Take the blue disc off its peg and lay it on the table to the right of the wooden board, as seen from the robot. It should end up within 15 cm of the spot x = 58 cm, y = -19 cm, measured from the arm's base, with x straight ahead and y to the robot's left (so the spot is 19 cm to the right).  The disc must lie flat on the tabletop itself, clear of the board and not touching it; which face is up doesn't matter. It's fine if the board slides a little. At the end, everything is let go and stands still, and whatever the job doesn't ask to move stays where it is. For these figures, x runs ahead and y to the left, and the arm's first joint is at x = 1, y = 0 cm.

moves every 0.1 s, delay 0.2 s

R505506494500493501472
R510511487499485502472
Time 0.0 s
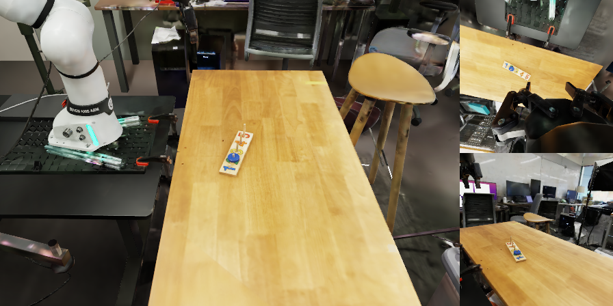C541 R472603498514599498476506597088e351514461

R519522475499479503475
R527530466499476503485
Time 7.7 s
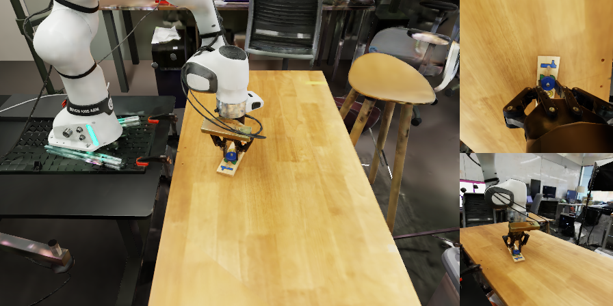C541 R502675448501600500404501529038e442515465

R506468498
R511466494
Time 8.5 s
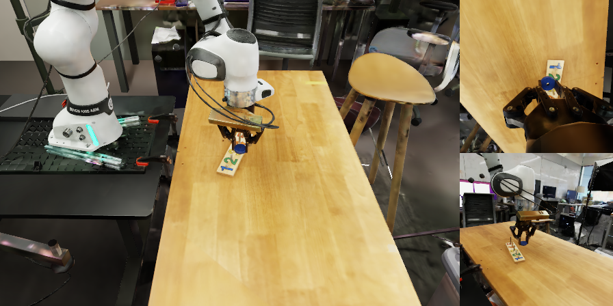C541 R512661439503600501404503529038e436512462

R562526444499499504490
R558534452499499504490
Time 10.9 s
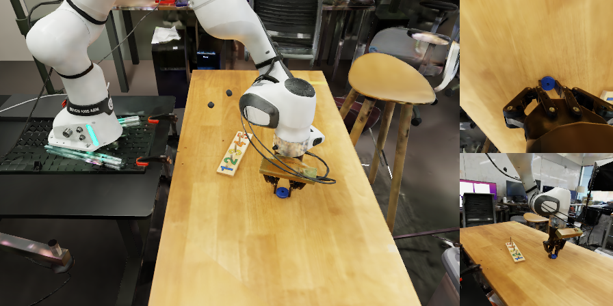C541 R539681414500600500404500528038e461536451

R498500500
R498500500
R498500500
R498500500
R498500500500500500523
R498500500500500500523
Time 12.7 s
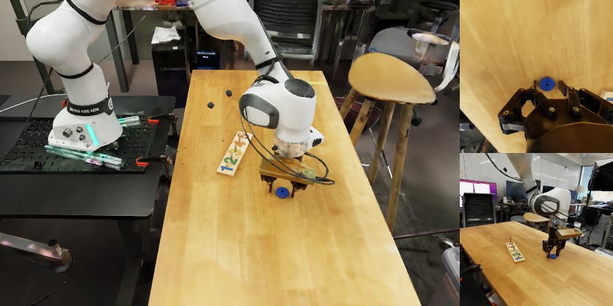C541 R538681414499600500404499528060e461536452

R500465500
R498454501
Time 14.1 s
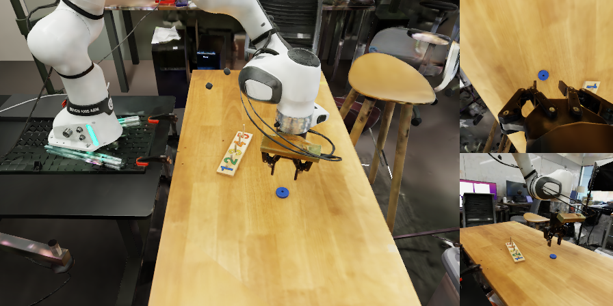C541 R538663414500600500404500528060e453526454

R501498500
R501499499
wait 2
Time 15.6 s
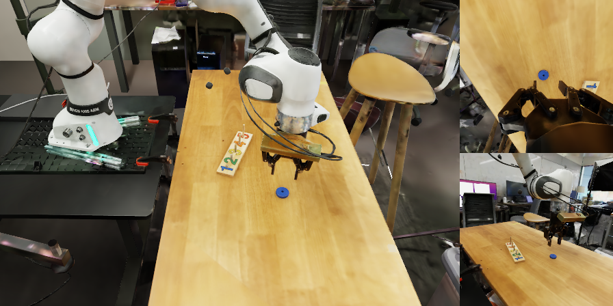C541 R538663414500600500404500529060e453526454

done
